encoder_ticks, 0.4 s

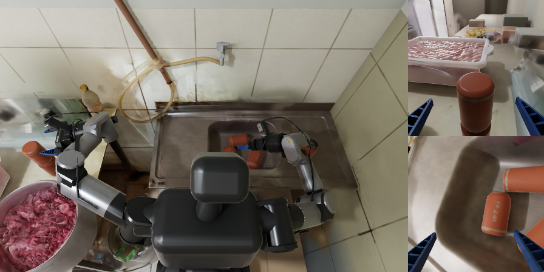R joints -23 -55 -1 -105 96 -77 97, 426 -206 225, 35 60 -72, 36 -79 -49, 101. L joints -83 87 -91 -85 36 108 -27, 339 687 406, -17 97 -17, 98 18 1, 101. Camera -190 9 1264, 55 0 -84, 0 -100 0
1784,1426,2034,854,3138,1173,3155,101,1100,3041,1009,1080,2453,3275,1745,101

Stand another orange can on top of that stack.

1598,1418,2293,945,3183,1175,3284,101,1100,3041,1009,1080,2453,3275,1745,101
